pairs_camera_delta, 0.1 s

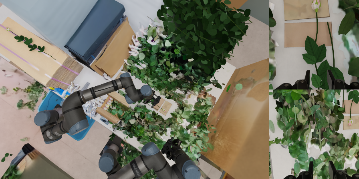R 243 375 826, 0 6 100, 57 -82 5, 30. L 140 86 1098, 20 27 94, -60 79 -9, 34. Camera 1186, 0 -12 -99

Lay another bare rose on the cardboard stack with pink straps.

R: position x=+0 y=+0 z=+0 grip=+1 | L: position x=+8 y=+13 z=+44 rotation rx=-0.1 ry=-0.1 rz=-0.1 grip=+1
